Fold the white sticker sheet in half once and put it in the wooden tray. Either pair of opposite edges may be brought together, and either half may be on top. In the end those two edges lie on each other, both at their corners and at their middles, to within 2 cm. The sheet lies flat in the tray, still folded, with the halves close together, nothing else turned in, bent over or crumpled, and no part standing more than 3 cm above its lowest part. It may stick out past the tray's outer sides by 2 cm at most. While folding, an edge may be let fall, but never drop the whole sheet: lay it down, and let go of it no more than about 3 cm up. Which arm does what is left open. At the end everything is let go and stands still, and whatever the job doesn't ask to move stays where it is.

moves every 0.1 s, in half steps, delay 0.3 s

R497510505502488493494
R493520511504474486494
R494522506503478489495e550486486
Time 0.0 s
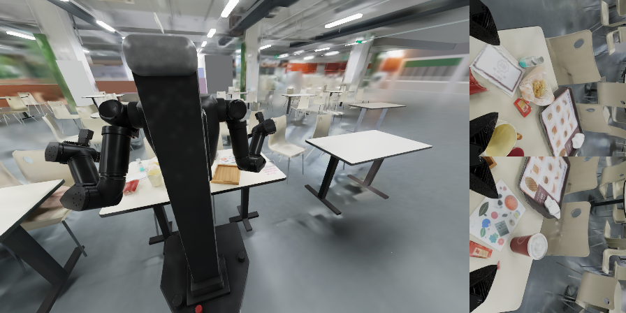C530 R526619533450556566580502560093e518613426 L321619450510558581599503486093e382600352

R496522506503478491492e559480481
R496530506503472484494
R497524505503480489495
R494522506503480489492e549478496
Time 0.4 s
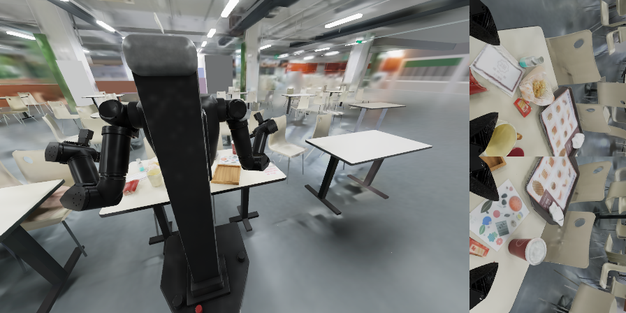C530 R524621535446558561572495569087e523611426 L321619450510558581599503486093e382600352

R494526508504474486494e559472501
R499526503500478487495
R495526504501478489492
R492524507506472485493
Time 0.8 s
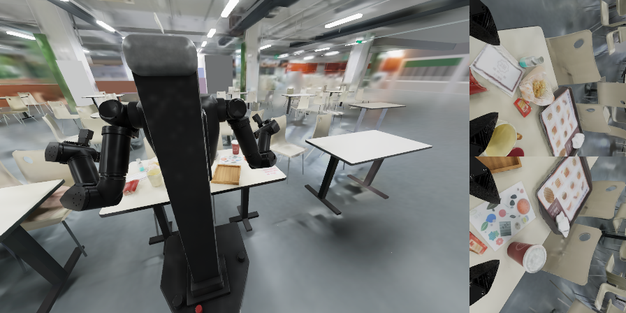C530 R523625537441561553556485581079e533607425 L321619450510558581599503486093e382600352

R496518508503480491495
R496520508503480491492e535476518
R493522511506472485494e542468526
R497522503503478489495
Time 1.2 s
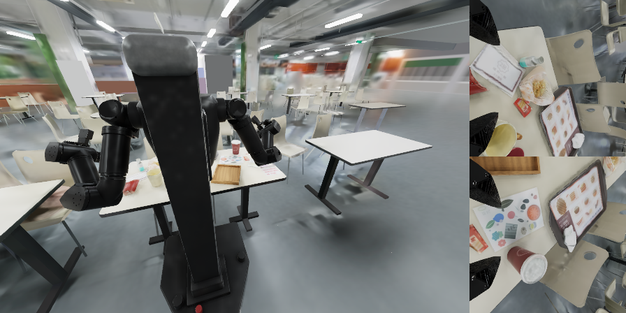C530 R522630538439566544540478589071e541603428 L321619450510558581599503486093e382600352

R496522506503478489492
R494524508504472486493
R496516508503480489495
R496518508503480489493
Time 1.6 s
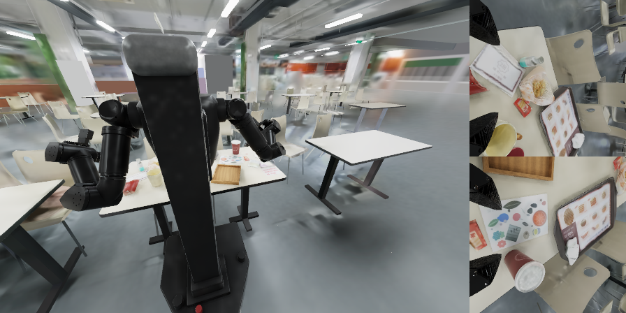C530 R521634540438569536523473593064e546599432 L321619450510558581599503486093e382600352

R494524508506472485494e523470539
R499518509503480489495e523472530
R498520507503480489492
R492524509506470485493
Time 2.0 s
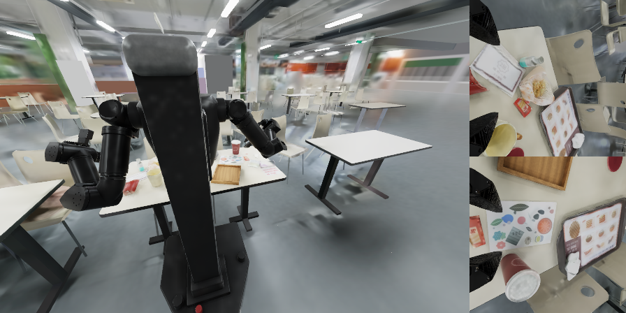C530 R520638541439574527504468595057e549595439 L321619450510558581599503486093e382600352

R497518509503480489495
R499516509503480489492
R496522508506470485494
R498516507503480489495
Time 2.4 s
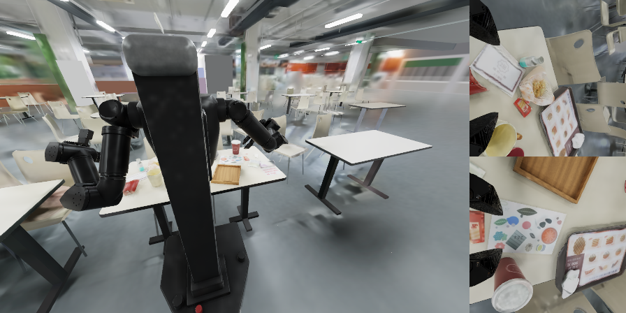C530 R519643542442579519485466593049e552590446 L321619450510558581599503486093e382600352

R499516509503480489500
R498524507506472485500
R499516509505482490500e497480535
R497514509504480488500e493480536
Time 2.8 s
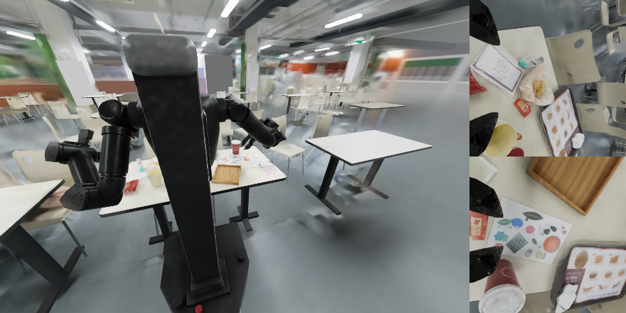C530 R518646543446583512467466588042e551587454 L321619450510558581599503486093e382600352

R498522507505470484500
R496516508503480491500
R495514510503480491500
R497522509506472485500
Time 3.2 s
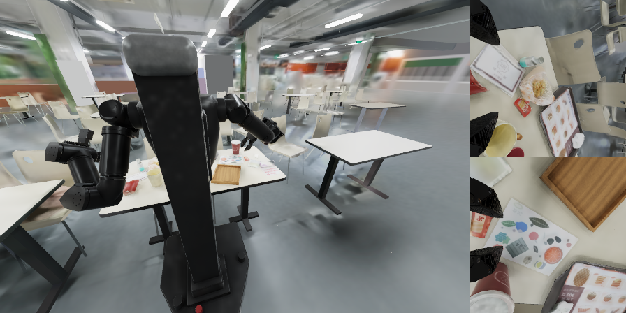C530 R518651544452588506449466579042e549584461 L321619450510558581599503486093e382600352

R492512509505480490500
R497512509505480490500
R498522507506470485500
R494514508503482491500
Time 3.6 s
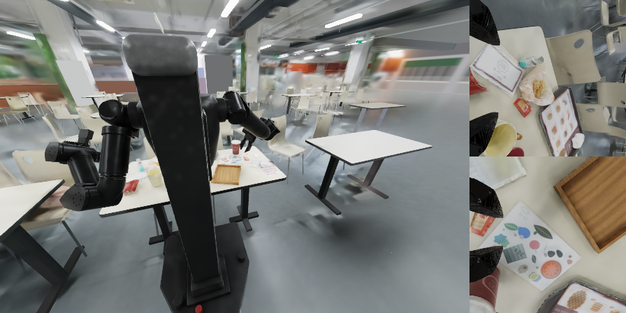C530 R518655545459591502434469569042e545581469 L321619450510558581599503486093e382600352

R493510511503482491500
R498520507506472485500
R494510508503480491500
R496508508503482491500
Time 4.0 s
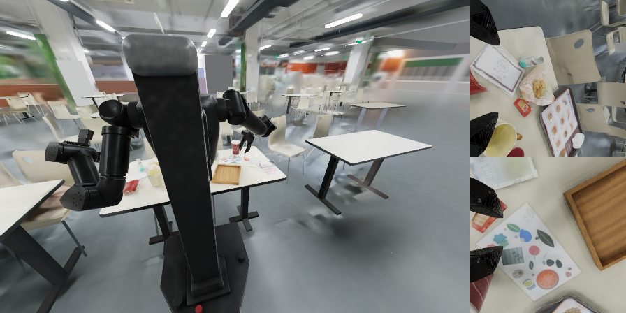C530 R518659546467594499421473556042e540577477 L321619450510558581599503486093e382600352

R499516504504478488500
R493516504505478490500
R497514505505480490500
R499514503503480489500
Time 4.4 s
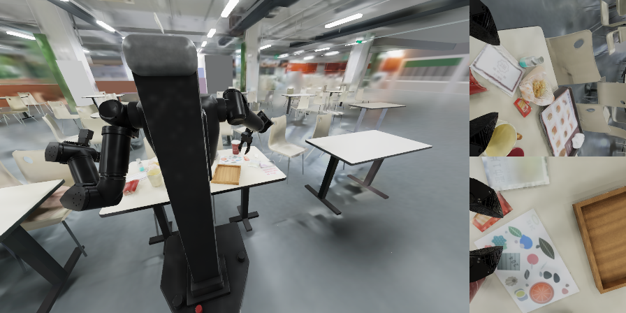C530 R518662547475597497413478544042e535573483 L321619450510558581599503486093e382600352

R497512503503480491500
R495510504504482492500
R499510503504484492500
R498508501502486493500
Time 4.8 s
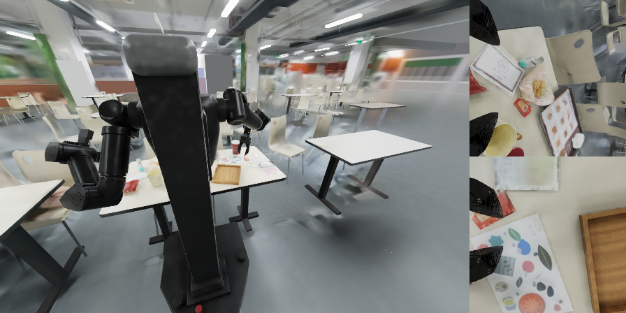C530 R517666548483599497405485528042e532571486 L321619450510558581599503486093e382600352

R498508501502486493500
R496508501502488493500
R496508501503488495500e503492503
R498508501503488495500e505490503
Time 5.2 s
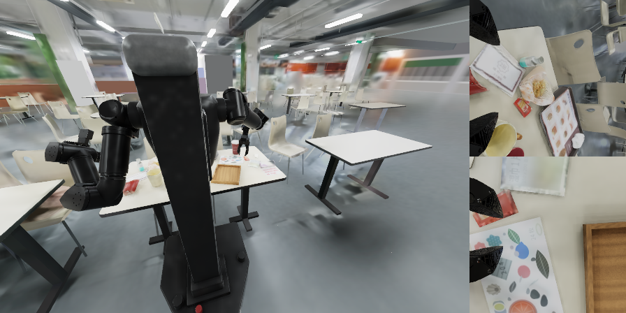C530 R517668548489599497402490518042e531570487 L321619450510558581599503486093e382600352

R510508499501488491500
R503508501502488493500
R499508503502488493500
R497508503503488495500
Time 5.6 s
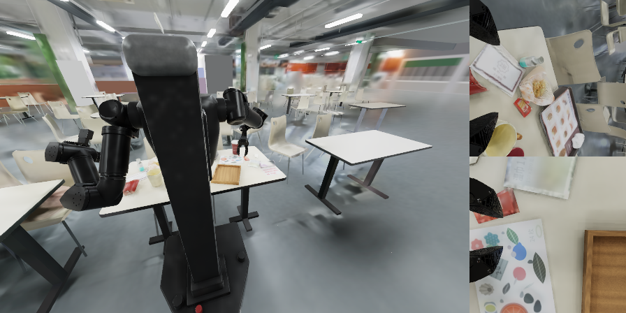C530 R517670548493600498401493509042e531569487 L321619450510558581599503486093e382600352

R497508503503488495500
R499508503504488492500
R498506501503492495500
R501504497
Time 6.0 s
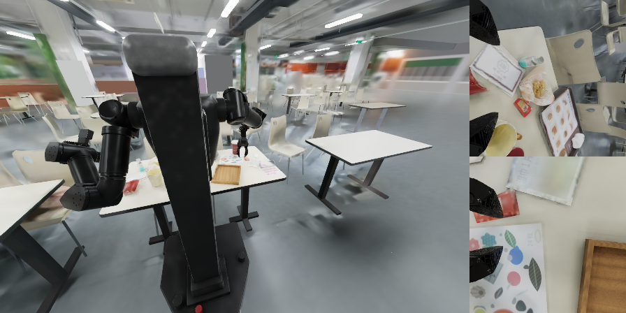C530 R517672548497600499400497501042e530570488 L321619450510558581599503486093e382600352

R504502499
hold
hold
R501502497500500500489
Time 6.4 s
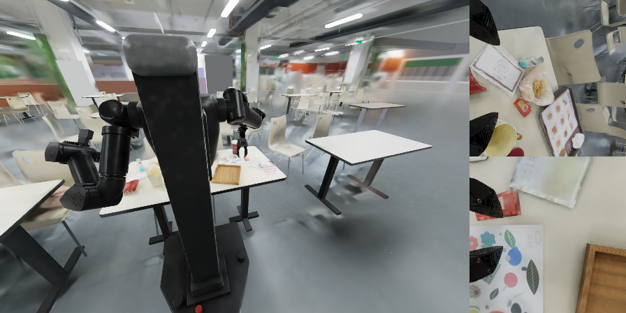C530 R517673548500600500400500497042e530570487 L321619450510558581599503486093e382600352

R501506497500500500489
R501510496500500500491
R501510496
R500510494
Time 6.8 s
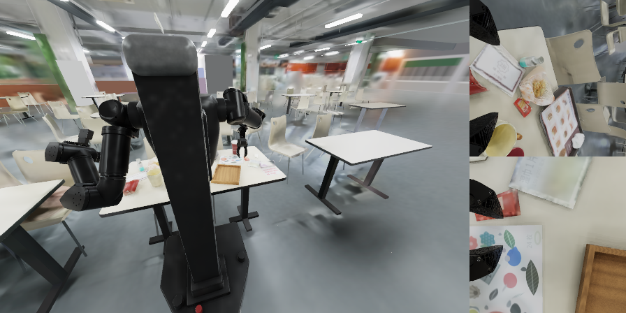C530 R517673548500600500400500496037e530570487 L321619450510558581599503486093e382600352

R501510496
R501510496
R501510497
R501510497
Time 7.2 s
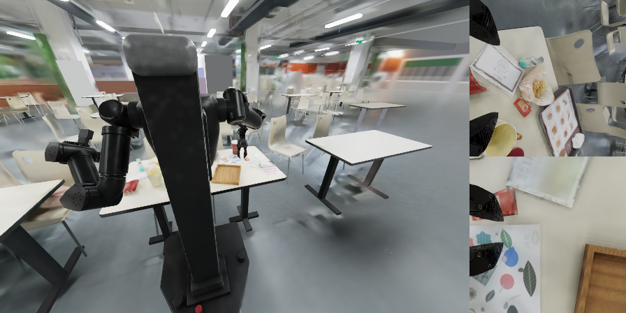C530 R517675547500600500400500496031e530571487 L321619450510558581599503486093e382600352

R499510498e497492505
R499510498e497492505
R506508500
R508508499
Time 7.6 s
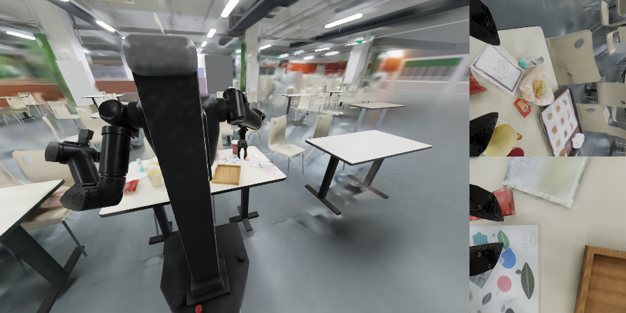C530 R517676547500600500400500497031e530571487 L321619450510558581599503486093e382600352

R500500500500500500500
hold
hold
hold
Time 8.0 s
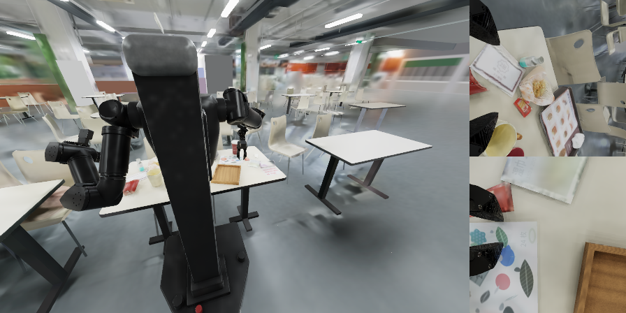C530 R516677547499600500400499496031e530570487 L321619450510558581599503486093e382600352

R500502500500500500469
R500502500500500500469
R500502500500500500476
R489502497499500503490
R491502497499500503492
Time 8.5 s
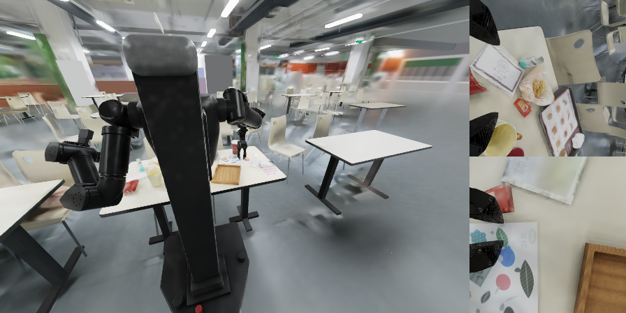C530 R517677547500600500400500496018e530570487 L321619450510558581599503486093e382600352

R491502497501498502492
R491500497501498502492
R493502498
R497502499
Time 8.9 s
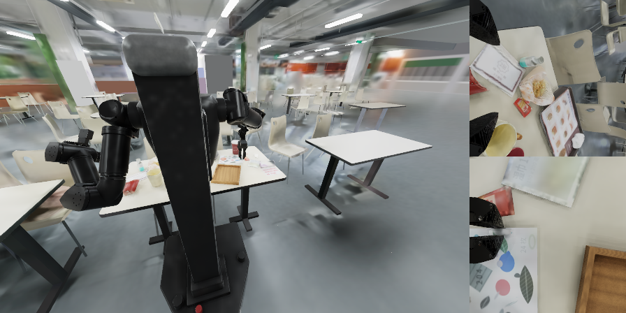C530 R517677547500600500400500497009e530570487 L321619450510558581599503486093e382600352

hold
hold
hold
hold
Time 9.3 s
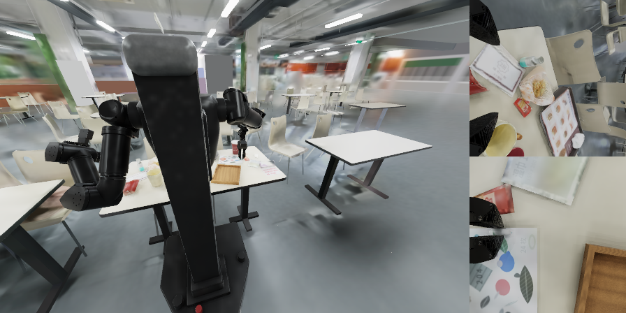C530 R517677547499600500400499496009e531570487 L321619450510558581599503486093e382600352

R496472495
R493446492
R483416487
R467400477
R451394478501502502492
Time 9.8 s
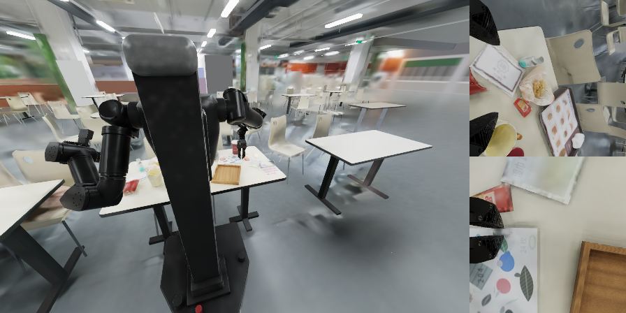C530 R516675546499600500400499496009e532570487 L321619450510558581599503486093e382600352

R446398482
R443398487502504499492
R442398490502506499492
R443396493502508499492
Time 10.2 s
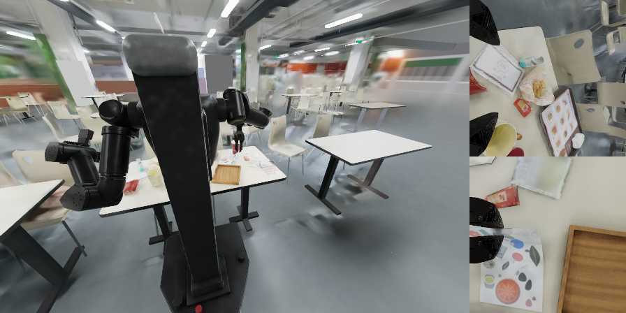C530 R508654542499600499400499498009e542568482 L321619450510558581599503486093e382600352

R448394494502508499492
R459400497502508499492
R470408499502508499492e508456510
R482416497502508499492e513450506
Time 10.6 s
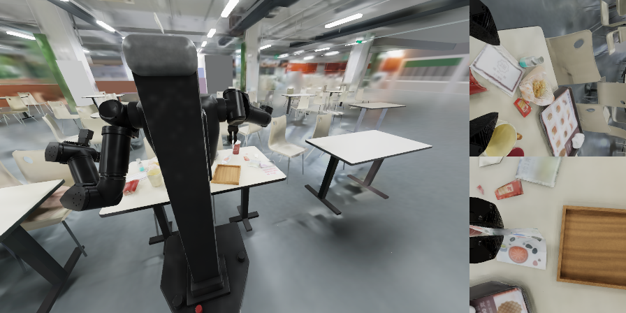C530 R496633539499600499400499505009e545564481 L321619450510558581599503486093e382600352

R494418496503508497492
R501452496
R501482497
R504496499
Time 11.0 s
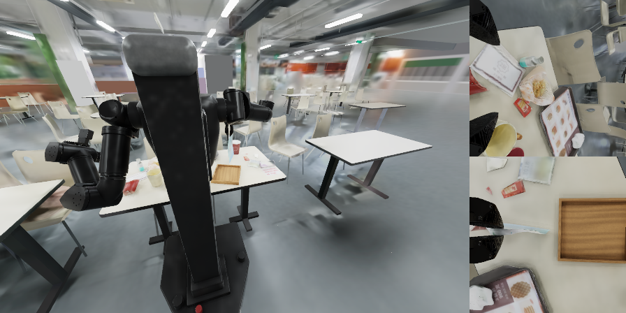C530 R489616539498600499401498512009e546557483 L321619450510558581599503486093e382600352

R504498499
R504498499
R504498499
R504498499
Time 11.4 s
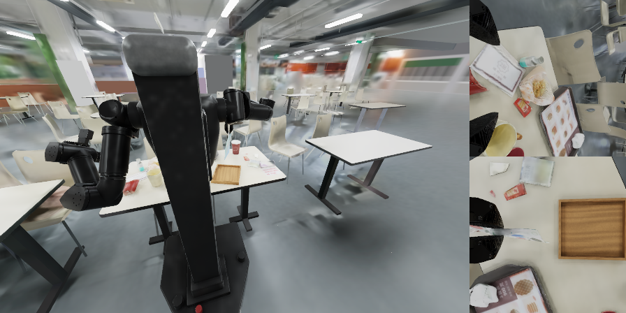C530 R489612538499600500401499513009e547555483 L321619450510558581599503486093e382600352

hold
hold
hold
hold
